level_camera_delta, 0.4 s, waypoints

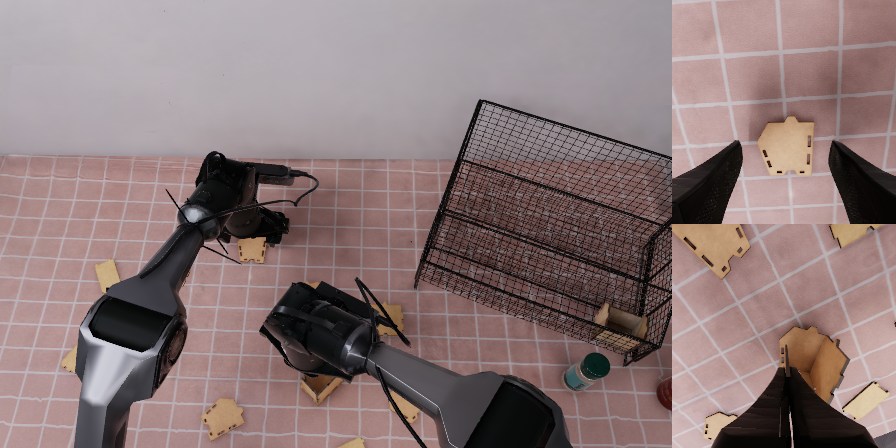R -33 873 232, 1 100 -1, 88 -2 -47, 2. L -141 909 458, 1 100 9, 99 0 -11, 70. Camera 939, 0 88 47, 100 -1 0

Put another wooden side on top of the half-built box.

R497512499501497502498 L500517501500499500493
